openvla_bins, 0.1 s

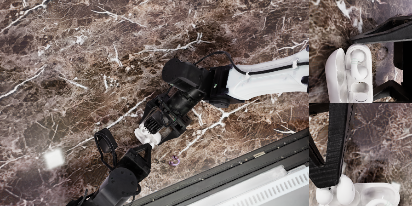R -5 73 736, -65 67 37, -67 -73 15, 68. L -20 112 701, 46 -51 73, 48 -54 -69, 6. Camera 753, 0 -19 -98

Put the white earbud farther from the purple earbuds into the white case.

128 128 128 128 128 128 171 127 129 129 128 128 128 2
